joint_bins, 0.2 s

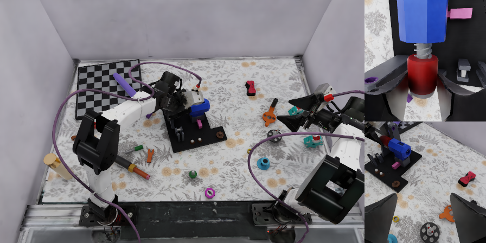R joints -36 75 52 -33 -84 -55, 301 -320 234, 63 77 -9, 77 -63 0, 79. L joints -31 108 81 -30 12 45, 388 61 98, 35 -45 -82, -93 -25 -26, 40. Camera -181 24 963, 51 2 -86, 0 -100 -2

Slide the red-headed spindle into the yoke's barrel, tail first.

128 128 128 128 128 128 221 125 131 131 128 127 126 69
